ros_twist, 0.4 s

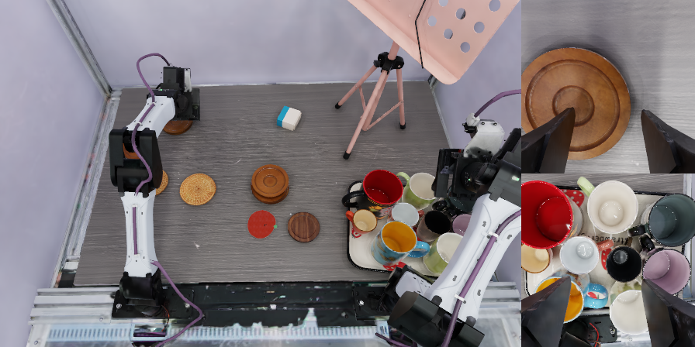R 193 -392 255, 63 -6 -77, -8 -100 1, 65. L 586 278 31, 62 5 -79, 2 -100 -5, 62. Camera -172 10 951, 50 2 -86, -1 -100 -2

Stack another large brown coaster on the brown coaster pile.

right_twist: {linear: {x: 0.000, y: 0.000, z: 0.000}, angular: {x: 0.00, y: 0.00, z: 0.00}}
right_gripper: {position: 0.066}
left_twist: {linear: {x: -0.010, y: 0.001, z: -0.015}, angular: {x: 0.01, y: 0.05, z: 0.01}}
left_gripper: {position: 0.062}
